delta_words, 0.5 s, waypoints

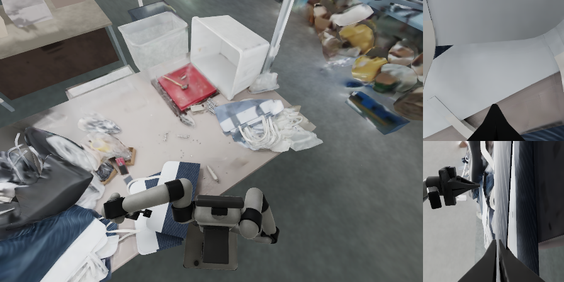R -124 1348 200, -98 0 19, 0 100 0, 2. L -435 1293 226, 0 100 1, -22 1 -98, 0. Camera 1405, 2 86 50, 100 -2 0

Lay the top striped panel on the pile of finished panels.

R right 138 up 26 away 149 tipaway 2 cw 10 tipright 3 close 2
